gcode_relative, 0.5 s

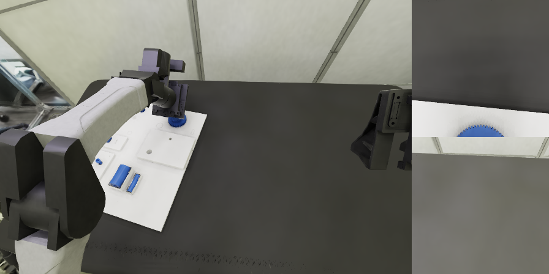R 338 -246 238, 76 1 -65, 2 -100 0, 73. L 582 157 35, 58 -10 -81, -16 -99 0, 50. Camera 161 7 526, 57 8 -82, 4 -100 -6

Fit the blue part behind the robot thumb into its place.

T1 G91 G1 X0.0 Y0.0 Z0.0 A0.0 B0.0 C0.0 S73.5
T2 G91 G1 X-0.1 Y0.1 Z-1.0 A0.0 B0.0 C0.0 S49.6
